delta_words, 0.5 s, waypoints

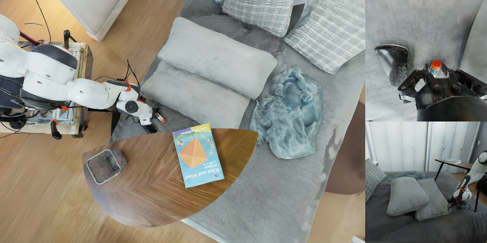R -193 1099 199, 22 97 5, 63 -19 76, 49. Camera 622, 0 99 13, 100 0 0

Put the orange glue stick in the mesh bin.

R away 1 ccw 1 close 5
